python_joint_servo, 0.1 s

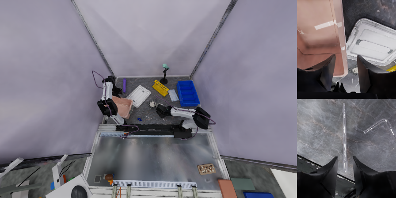R joints 60 79 41 -34 8 23, 129 -98 39, 27 20 -94, 59 -81 0, 30. L joints 13 99 95 -80 -5 -60, 314 361 181, 7 10 -99, 95 -30 4, 43. Camera -164 12 955, 49 4 -87, 1 -100 -4
right.servo_j([1.042, 1.376, 0.709, -0.589, 0.142, 0.398])
right.gripper.move(0.030)
left.servo_j([0.228, 1.734, 1.649, -1.392, -0.086, -1.039])
left.gripper.move(0.043)

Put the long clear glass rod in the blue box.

left.servo_j([0.254, 1.769, 1.690, -1.445, -0.079, -1.066])
left.gripper.move(0.042)
